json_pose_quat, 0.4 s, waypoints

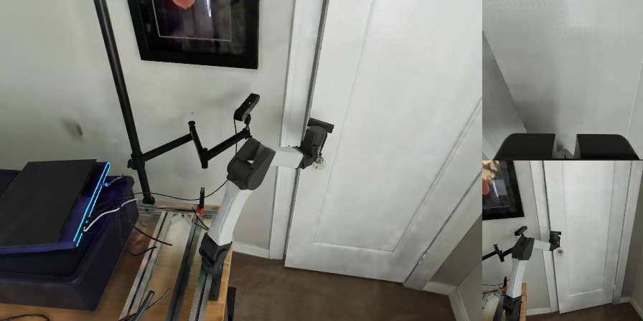R 488 -352 195, 95 -25 -17, -28 -95 -14, 0. Camera -514 -141 892, 78 7 -62, 9 -100 0
{"arm": {"position": [0.488, -0.352, 0.195], "rotation": [0.039, 0.748, -0.152, 0.645], "gripper": 0.000}}

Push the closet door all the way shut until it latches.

{"arm": {"position": [0.538, -0.359, 0.195], "rotation": [0.065, 0.759, -0.096, 0.641]}}
